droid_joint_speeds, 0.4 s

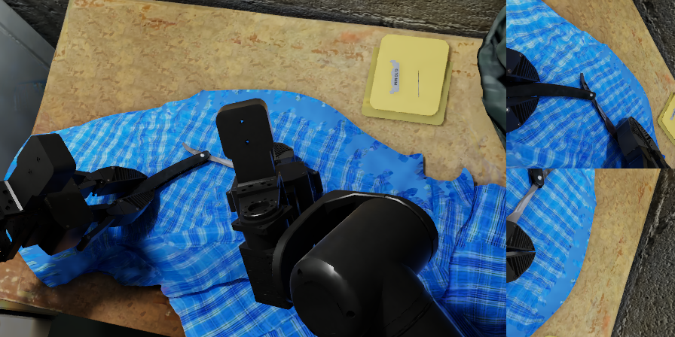R joints -11 -23 43 -117 -61 58 -50, 381 0 35, 57 25 -78, 40 -92 0, 0. L joints 25 41 -10 -137 15 54 -17, 309 158 34, 46 -45 -77, -71 -71 0, 17. Camera 178 -173 848, 21 23 -95, 22 -96 -18

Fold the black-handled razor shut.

[0.25, -0.02, 0.12, -0.23, 0.08, -0.07, -0.19, 1.00, 0.00, 0.00, 0.00, 0.00, 0.00, 0.00, 0.00, 1.00]
